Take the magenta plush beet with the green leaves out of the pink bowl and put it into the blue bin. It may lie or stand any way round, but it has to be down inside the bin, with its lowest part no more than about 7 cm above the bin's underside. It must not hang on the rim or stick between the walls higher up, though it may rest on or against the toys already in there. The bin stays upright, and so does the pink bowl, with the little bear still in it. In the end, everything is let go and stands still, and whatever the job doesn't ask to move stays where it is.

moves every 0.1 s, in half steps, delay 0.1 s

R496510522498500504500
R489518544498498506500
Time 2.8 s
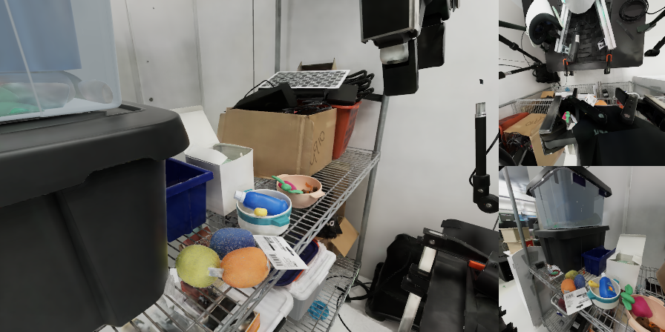C521 R532505306526597503432520429088e612394251

R485530570496496510492
R483536590494494512492
R480538596494494510494
R478538600494494510494
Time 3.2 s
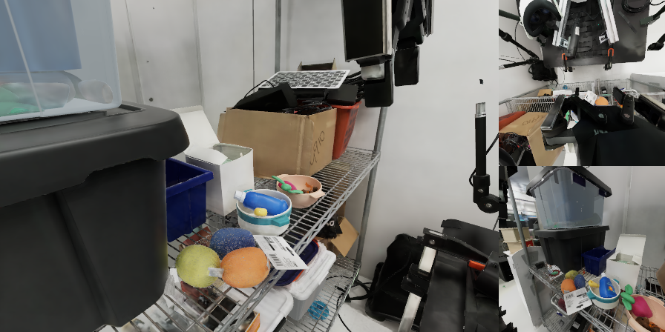C521 R531510315520598501432515428080e609395255

R474536600494494510494
R470536600494494512495
R470536602494494512495
R470538600494494514495
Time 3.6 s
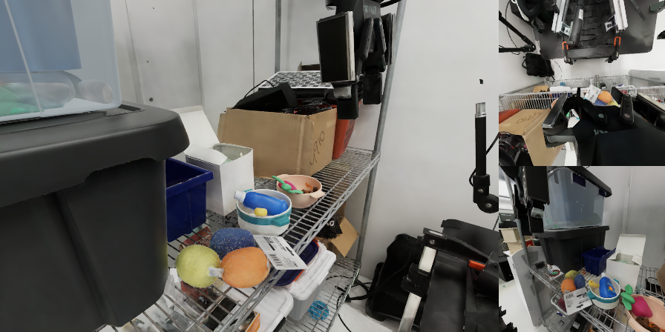C521 R528515329515599499433510427073e604396263

R468538600494494514500
R468538598492494514494
R466538597492494514494
R466538597492494514500
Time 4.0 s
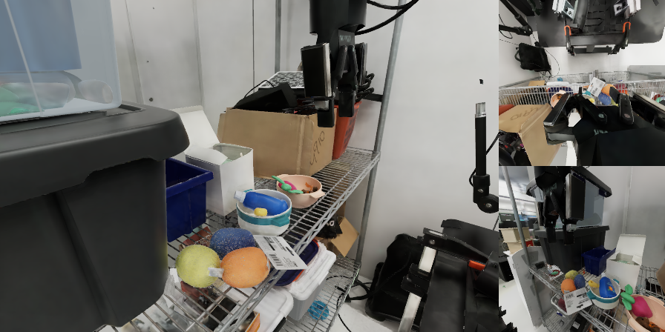C521 R526521342509600497434504425063e598399272

R466540599492494514495
R466542599492494516495
R466542601492494516500
R466546601492494516494
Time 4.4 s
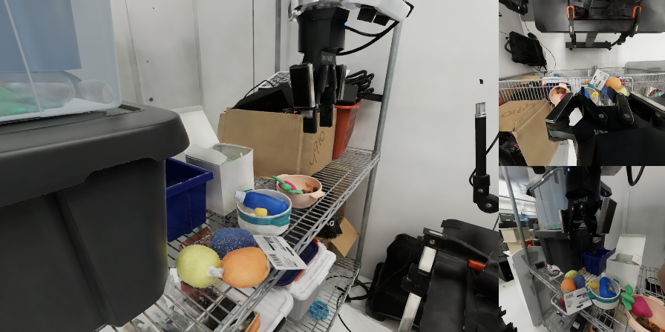C521 R523527355502600494436497423058e593403282

R466548599494494516494
R466550599494494516500
R468554596494494514500
R468558596494496514500
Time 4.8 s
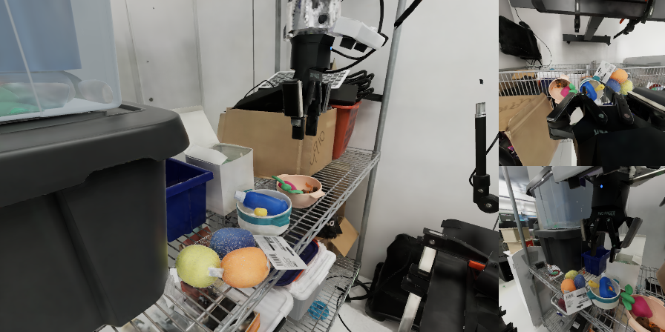C521 R520533368496600491438491422051e588410292

R466560593496496512500
R467566591496496510500
R467564583498496508500
R469560576498498506500
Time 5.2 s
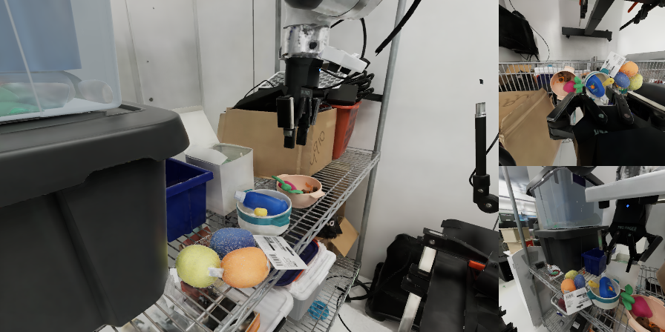C521 R518541378494599490439488422051e585417301

R471552564
R477532546
R481526538
R485522534
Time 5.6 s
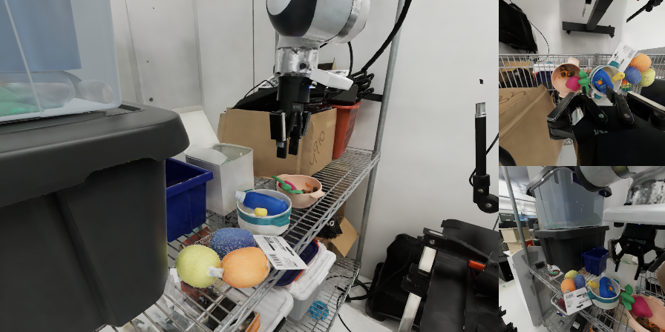C521 R515549386492599490439487422051e582426308

R490520530
R492520528
R494518524
R494518522
